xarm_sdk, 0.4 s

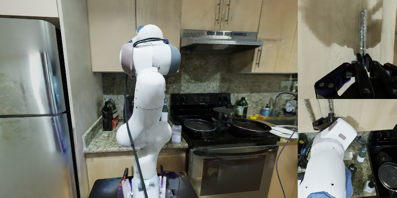R 597 -21 734, 97 -3 -26, 3 100 0, 13. Camera -510 38 540, 98 -11 -18, -11 -99 0
arm.set_servo_cartesian([596.8, -20.7, 734.1, 179.4, 75.2, 177.7])
arm.set_gripper_position(124)

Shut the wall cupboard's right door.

arm.set_servo_cartesian([608.4, -24.3, 733.2, 178.7, 74.7, 175.2])
arm.set_gripper_position(0)
